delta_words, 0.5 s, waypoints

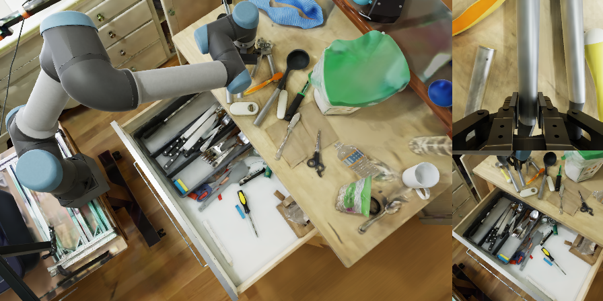R 56 1149 578, 0 100 0, -100 0 5, 17. Camera 1410, 0 98 21, 100 0 0

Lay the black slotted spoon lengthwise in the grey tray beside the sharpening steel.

R up 46 near 6 cw 3 close 17
